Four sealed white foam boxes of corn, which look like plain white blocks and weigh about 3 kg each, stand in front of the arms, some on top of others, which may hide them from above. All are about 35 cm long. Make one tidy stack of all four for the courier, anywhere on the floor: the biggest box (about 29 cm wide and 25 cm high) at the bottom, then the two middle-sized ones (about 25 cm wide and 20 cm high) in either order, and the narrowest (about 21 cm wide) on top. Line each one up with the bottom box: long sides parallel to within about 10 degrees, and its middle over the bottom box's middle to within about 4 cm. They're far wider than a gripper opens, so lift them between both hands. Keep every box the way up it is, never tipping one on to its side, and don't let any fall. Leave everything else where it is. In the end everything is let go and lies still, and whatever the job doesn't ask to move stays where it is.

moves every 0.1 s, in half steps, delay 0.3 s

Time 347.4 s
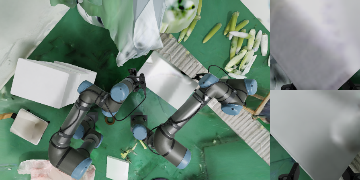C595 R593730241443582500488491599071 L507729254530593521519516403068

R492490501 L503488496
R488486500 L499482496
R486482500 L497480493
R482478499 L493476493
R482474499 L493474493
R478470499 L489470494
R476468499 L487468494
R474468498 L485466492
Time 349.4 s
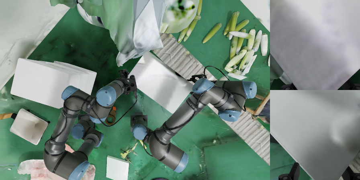C595 R580715239443582500488491599070 L494715252531593521519515403068

R471472502 L482470497
R471472504 L482470499
R471470506 L482472499
R471472506 L482472501
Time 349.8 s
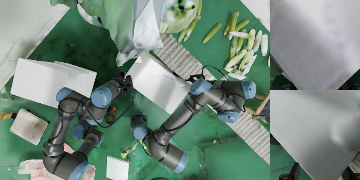C595 R575711239443582500487491599070 L490711252530593521519515403067

R471472506 L480472501
R471474508 L479472503
R471474508 L479474503
R470476510 L479476505
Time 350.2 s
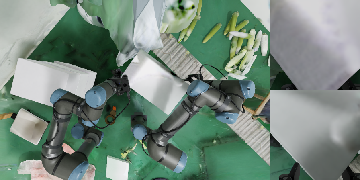C595 R571708240443582500487491599070 L486707253531593521519515403067

R470476510 L481476505
R472478510 L481476505
R474478510 L483478506500500498490
R479482507 L488482502
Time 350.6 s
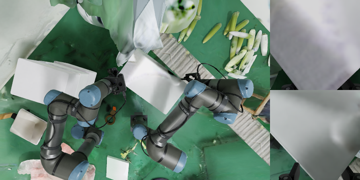C595 R567705242443582499487491599069 L481704254531593521519515403067

R481482507 L489484505
R481486507 L492486503
R479484509 L491484505
R483486506 L493486503
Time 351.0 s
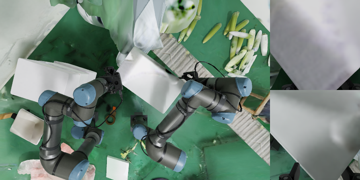C595 R564702243443582500487491599069 L478702255531593521520515403066

R485486506 L495486503
R485486506 L496488501
R485488506 L495488503
R485488506 L496490501
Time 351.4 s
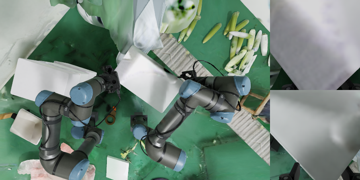C595 R561701244443582500487491599069 L476701256531593521520515403066

R487488504500498500490 L498488502
R487488504 L500492502
R489490505 L500490500
R489494505 L500492500
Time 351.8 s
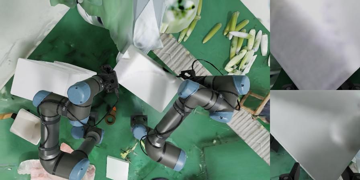C595 R560700245443582499487491599069 L474700257531593521520515403066

R489492505 L500490500
R489492505 L502490500
R489492505 L502490500
R489494505 L502492500
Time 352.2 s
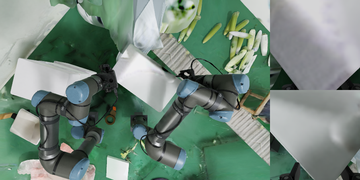C595 R559699246443582498486492599068 L473699258531593521520515403066

R489492505 L502492500
R492492503 L504492501
R492492503 L504492501
R489492505 L502492500
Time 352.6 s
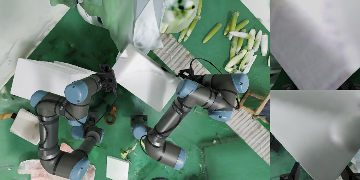C595 R558699246444583498486492599068 L472699258530593521520515403066

R489492505 L502492500
R489492505 L502492500
R491492505 L502492500
R489492505 L502492500
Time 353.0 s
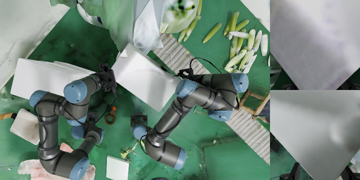C595 R557699247444583498486492599068 L472699259530593521520515403066

R491492505 L502492500
R492494503 L504494499
R493494503 L506494499
R494494501 L507494497
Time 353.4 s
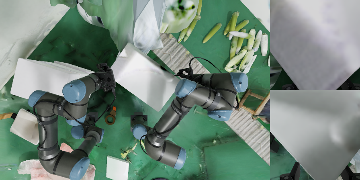C595 R557698247444583498486492599068 L471698259531593521520515403066

R494494501 L507494497
R494494501 L507494497
R494494501 L507494497
R494494501 L507494497
R494494501 L507494497
R494494501 L507494497
R494494501 L507494497
R494494501 L507494497
R494494501 L507494497
R494494501 L507494497
R492494503 L504494499
R489492505 L502492500
R485490508 L498490502
R483488508 L495488503
R480488511 L491488507
R478488513 L491488509
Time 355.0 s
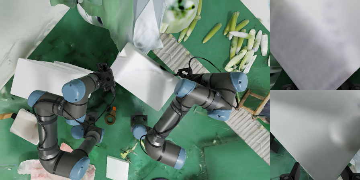C595 R556698248444583498486492599068 L470698260531593521520515403066

R473486516 L486486510500500498490
R471486518 L484486512
R469484520 L482484514
R471484520 L482486514
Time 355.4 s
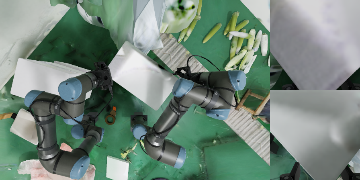C595 R553697249444583498486492599068 L467697261530593521520515403066

R471484520 L482486514
R471486520 L482486514
R469486518 L482486514
R469486518 L482486514
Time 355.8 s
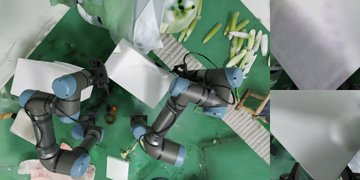C595 R549695253444583498486492599068 L463695264531593521520515403065

R471486520 L482488514
R471488520 L482488514
R471488520 L482488514500500498490
R469488520 L482488514
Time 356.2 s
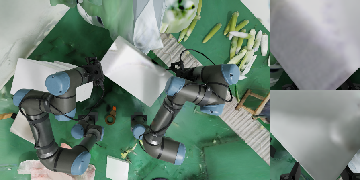C595 R544694255444583498486492599068 L458693267530593521520515403065

R469488520 L482488514
R469488520 L482488514
R469488518 L482488514
R469488520 L482488514
